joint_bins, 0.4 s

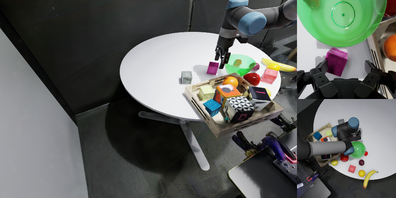R joints -199 -57 101 -134 -90 98, 624 -76 82, 0 0 -100, -89 46 0, 80. Camera 126 542 548, 66 -23 -71, -41 -91 -8

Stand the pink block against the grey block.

129 135 118 131 128 167 242
